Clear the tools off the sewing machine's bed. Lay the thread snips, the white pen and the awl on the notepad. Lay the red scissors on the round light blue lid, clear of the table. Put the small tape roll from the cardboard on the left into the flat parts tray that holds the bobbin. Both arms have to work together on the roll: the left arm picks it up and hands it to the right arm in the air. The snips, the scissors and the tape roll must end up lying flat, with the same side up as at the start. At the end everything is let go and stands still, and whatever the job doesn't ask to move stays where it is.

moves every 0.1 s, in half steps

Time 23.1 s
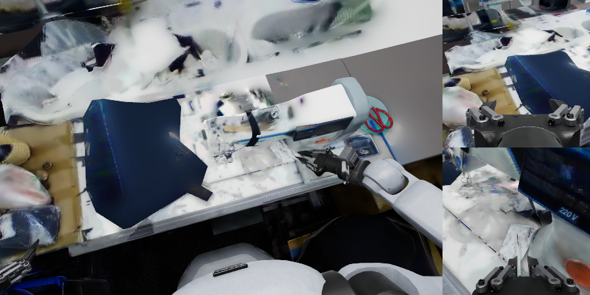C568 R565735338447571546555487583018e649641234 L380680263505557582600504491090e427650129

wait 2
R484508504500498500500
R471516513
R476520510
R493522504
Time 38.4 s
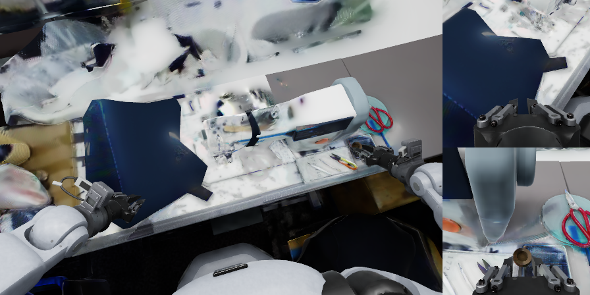C568 R621732346481577561595500530031e648638217 L441710292526588540582501443017e389581207

R570526539498514499490
R533532522498506499490e508486544
R506524508e506484529
R500512500
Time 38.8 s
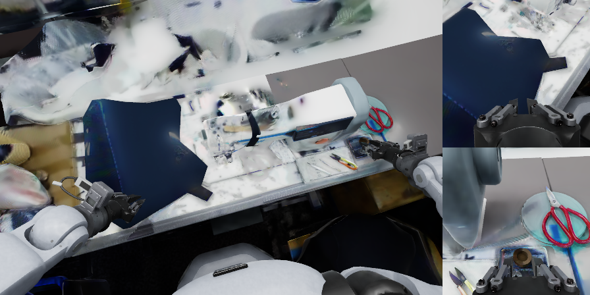C568 R627736351484578561597500525031e649636223 L441710292526588540582501443017e389581207

R499506496
R499504498
R499504498
R499504498
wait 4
R499508502
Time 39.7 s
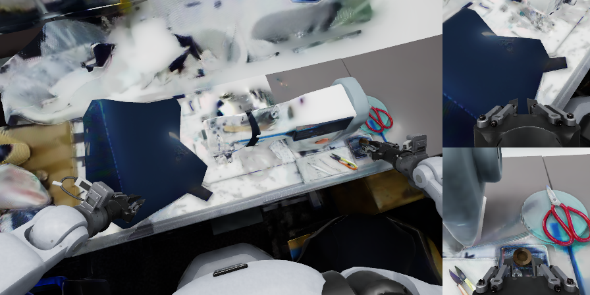C568 R627737350484578561597500525031e649636224 L441710292526588540582501443017e389581207

R500514506
R500516506
R500512506
R500508508
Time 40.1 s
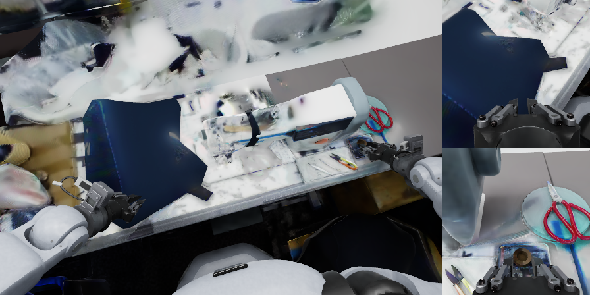C568 R627740351484578560597500525031e649636226 L441710292526588540582501443017e389581207

R499504510
R499498512
R499498512
R497496510
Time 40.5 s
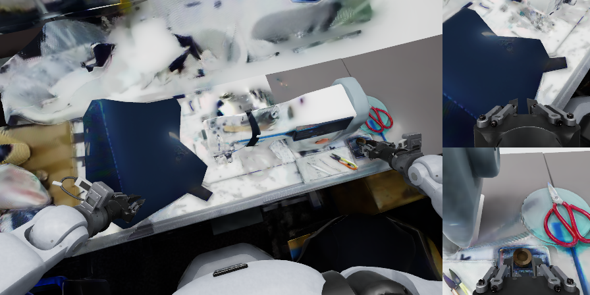C568 R627740353484578560597500525031e649636228 L441710292526588540582501443017e389581207

R499498504
hold
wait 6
R500498500500498500514
R500498500500498500512
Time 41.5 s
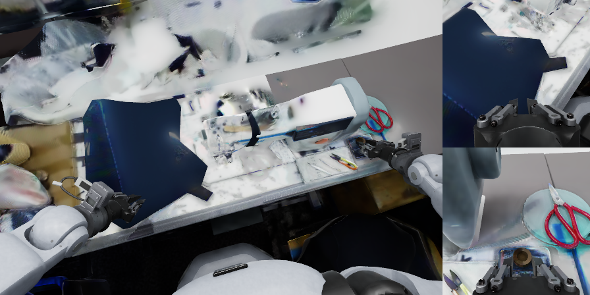C568 R627740353484578560597500526032e649636229 L441710292526588540582501443017e389581207

R502488499500500500510
R504478495
R507458469
R510442445
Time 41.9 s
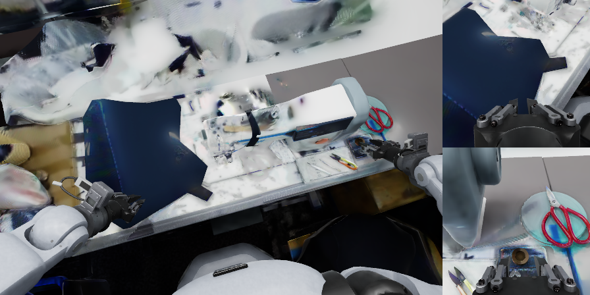C568 R628734349484578560597500526042e649636222 L442710292526588540582501443017e389581207

R513448439
R507458448e487474438
R503478470e494476471
R499492489
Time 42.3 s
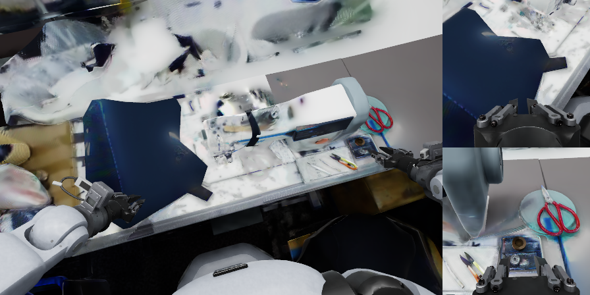C568 R631728341484578561597500525042e647634211 L442710292526588540582501443017e389581207

R496498499
hold
hold
hold
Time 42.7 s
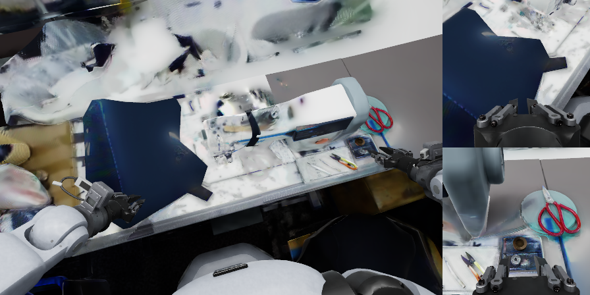C568 R630727341484578560597500526042e647633211 L442710292526588540582501443017e389581207

hold
hold
hold
hold
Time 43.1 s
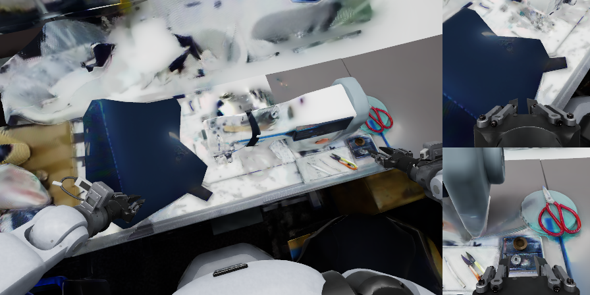C568 R630727341484578560597500526042e647633211 L442710292526588540582501443017e389581207

hold
hold
hold
hold
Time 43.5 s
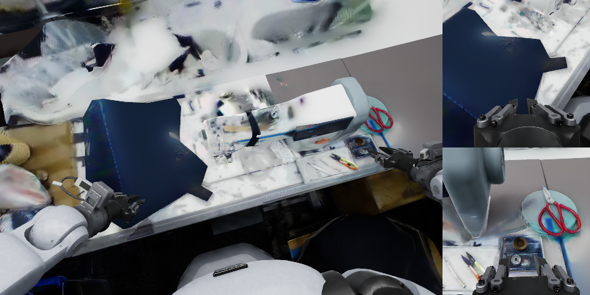C568 R630727341484578560597500526042e647633211 L442710292526588540582501443017e389581207

done
